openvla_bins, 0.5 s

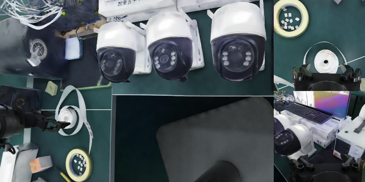R 354 -100 388, -17 -55 82, 67 -67 -31, 89. L -273 101 887, 49 7 87, -81 -34 48, 85. Camera 693, -49 -6 -87

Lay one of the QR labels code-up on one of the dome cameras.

128 128 128 128 128 128 255 126 128 109 122 128 117 245
